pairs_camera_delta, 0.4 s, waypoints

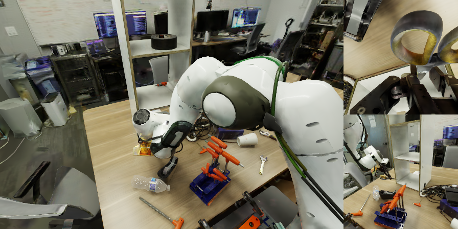R -104 176 924, 3 50 86, -100 -4 6, 21. Camera 832, 0 -81 -59

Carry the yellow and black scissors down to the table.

position x=-8 y=+51 z=+42 rotation rx=+0.2 ry=-0.2 rz=+0.4 grip=-21
